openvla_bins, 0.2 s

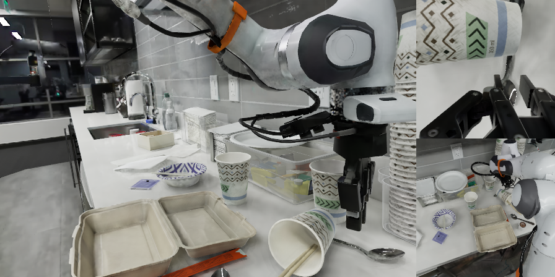R 249 135 461, 6 98 17, 65 -17 74, 28. Camera 307, -7 -97 -21

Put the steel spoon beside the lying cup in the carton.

129 132 129 128 127 128 81
